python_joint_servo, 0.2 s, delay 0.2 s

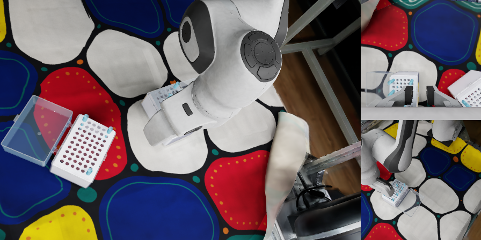R joints 2 25 -2 -122 5 146 34, 568 2 127, -2 3 -100, 13 -99 -3, 22. Camera 731 -380 761, -23 50 -83, 39 83 40
arm.servo_j([0.041, 0.440, -0.041, -2.138, 0.091, 2.553, 0.587])
arm.gripper.move(0.022)

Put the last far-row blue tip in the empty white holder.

arm.servo_j([0.103, 0.435, -0.059, -2.198, 0.053, 2.628, 0.672])
arm.gripper.move(0.021)
